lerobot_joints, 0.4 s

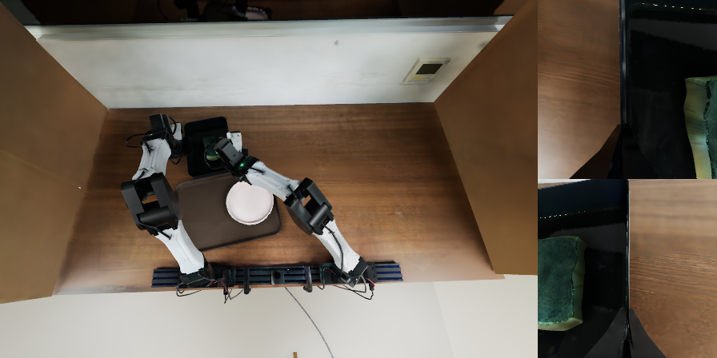R joints 47 139 110 -17 21 33, 473 169 81, 71 23 -67, 18 -97 -15, 2. L joints 15 121 94 -40 8 1, 483 356 79, 39 -5 -92, 21 -97 14, 3. Camera 21 32 913, 36 -1 -93, -3 -100 0
{"right_j1.pos": 46.9, "right_j2.pos": 138.8, "right_j3.pos": 110.1, "right_j4.pos": -17.0, "right_j5.pos": 21.2, "right_j6.pos": 32.6, "right_grip.pos": 3, "left_j1.pos": 15.0, "left_j2.pos": 121.2, "left_j3.pos": 93.7, "left_j4.pos": -40.2, "left_j5.pos": 8.4, "left_j6.pos": 0.7, "left_grip.pos": 3}

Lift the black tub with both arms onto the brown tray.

{"right_j1.pos": 54.0, "right_j2.pos": 128.5, "right_j3.pos": 96.4, "right_j4.pos": -13.7, "right_j5.pos": 27.7, "right_j6.pos": 37.6, "right_grip.pos": 0, "left_j1.pos": 18.9, "left_j2.pos": 106.0, "left_j3.pos": 76.3, "left_j4.pos": -35.7, "left_j5.pos": 10.9, "left_j6.pos": 5.7, "left_grip.pos": 0}
